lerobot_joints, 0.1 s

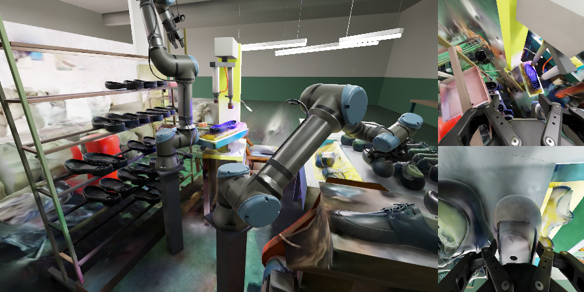R joints -105 -137 -68 -41 113 137, 818 -548 81, 43 28 -86, -55 84 0, 83. L joints -1 -87 -27 -155 63 88, 259 542 688, 47 0 -88, 1 -100 1, 88. Camera -449 -805 523, 57 75 -33, 79 -61 0
{"right_j1.pos": -104.7, "right_j2.pos": -136.7, "right_j3.pos": -68.3, "right_j4.pos": -41.5, "right_j5.pos": 112.9, "right_j6.pos": 137.0, "right_grip.pos": 94, "left_j1.pos": -0.7, "left_j2.pos": -86.9, "left_j3.pos": -27.1, "left_j4.pos": -154.6, "left_j5.pos": 63.4, "left_j6.pos": 87.7, "left_grip.pos": 100}

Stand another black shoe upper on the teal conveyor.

{"right_j1.pos": -104.5, "right_j2.pos": -136.9, "right_j3.pos": -68.2, "right_j4.pos": -41.2, "right_j5.pos": 112.6, "right_j6.pos": 137.5, "right_grip.pos": 48, "left_j1.pos": -0.7, "left_j2.pos": -86.9, "left_j3.pos": -27.1, "left_j4.pos": -154.6, "left_j5.pos": 63.4, "left_j6.pos": 87.7, "left_grip.pos": 100}
